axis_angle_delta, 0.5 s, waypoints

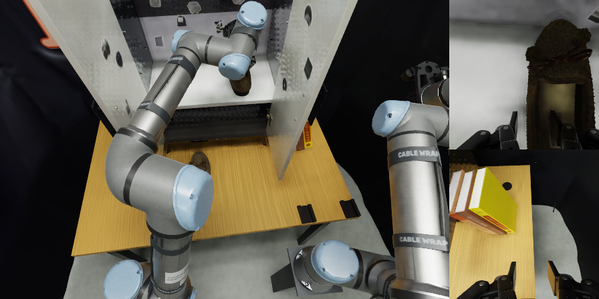R 367 -526 413, 46 2 -89, 3 -100 -1, 43. L 662 -75 384, 40 12 -91, 14 -99 -7, 44. Camera -83 9 987, 55 -3 -84, -9 -100 -2

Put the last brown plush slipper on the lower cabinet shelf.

right gripper: 4.4
left position: -5.2 1.8 5.9; rotation: 0.18 -0.97 0.18 6.8; gripper: 4.4
